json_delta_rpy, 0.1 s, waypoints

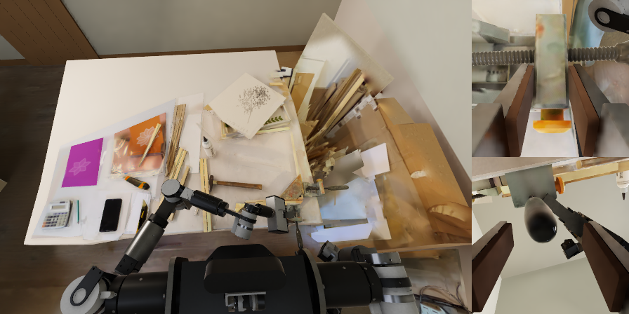R 98 -258 40, 99 17 2, -17 97 18, 41. L 240 -235 49, -2 -65 -76, -100 4 0, 19. Camera 61 6 1038, 46 -1 -89, -5 -100 -2

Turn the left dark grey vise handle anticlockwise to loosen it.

{"right": {"position": {"x": 11.7, "y": 0.8, "z": -0.8}, "rotation": {"roll": -0.3, "pitch": 1.7, "yaw": -5.3}, "grip": 0.57}, "left": {"position": {"x": -0.7, "y": -0.1, "z": -0.7}, "rotation": {"roll": 0.1, "pitch": -0.3, "yaw": 0.6}, "grip": 0.09}}
